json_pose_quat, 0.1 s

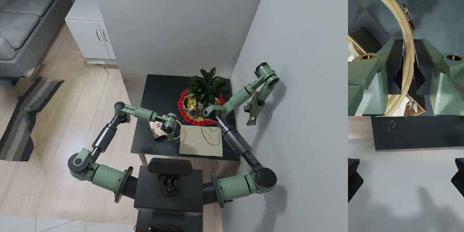R 403 -426 375, -1 0 -100, 100 -3 -1, 75. L 376 30 86, 6 3 -100, -98 21 -5, 9. Camera -193 -21 1360, 51 3 -86, 7 -100 1
{"right": {"position": [0.403, -0.426, 0.375], "rotation": [0.002, -0.716, -0.698, 0.004], "gripper": 0.075}, "left": {"position": [0.376, 0.030, 0.086], "rotation": [0.034, -0.628, 0.777, -0.007], "gripper": 0.009}}

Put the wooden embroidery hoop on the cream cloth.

{"left": {"position": [0.375, 0.028, 0.086], "rotation": [0.033, -0.628, 0.778, -0.009], "gripper": 0.000}}
